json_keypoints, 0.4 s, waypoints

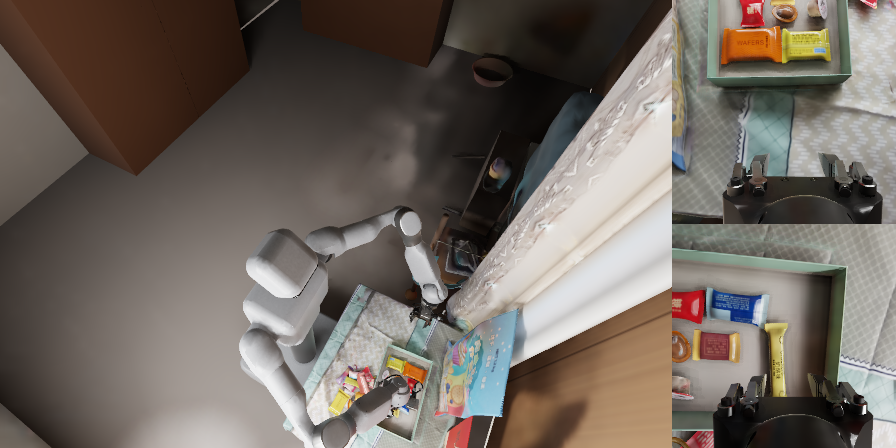R 485 -90 96, 3 -9 -100, 17 -98 9, 47. L 461 301 130, 0 -20 -98, -100 -8 2, 56. Camera 367 -347 1858, -25 47 -84, 88 47 0
{"right": {"points": [481.0, -79.7, 215.5, 478.9, -57.2, 93.0, 490.4, -123.0, 99.1]}, "left": {"points": [460.8, 325.2, 247.7, 422.8, 298.4, 130.8, 498.4, 304.4, 129.4]}}

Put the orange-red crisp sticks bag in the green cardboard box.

{"right": {"points": [381.4, -137.2, 225.8, 368.8, -89.4, 104.4, 398.6, -190.4, 107.3]}, "left": {"points": [460.7, 326.1, 247.3, 422.2, 298.1, 130.7, 498.4, 304.8, 129.1]}}
